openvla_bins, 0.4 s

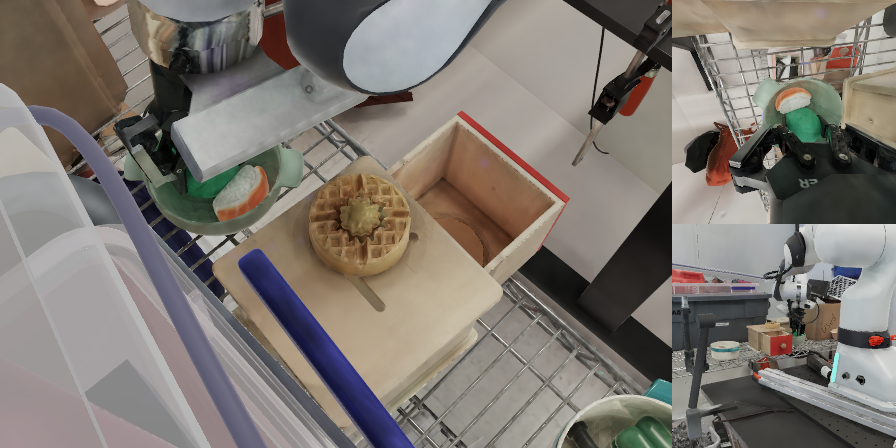R -114 -51 622, -12 49 86, -80 47 -38, 54. Camera 569, -1 -45 -89

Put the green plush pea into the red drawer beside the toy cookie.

137 109 91 129 120 112 41
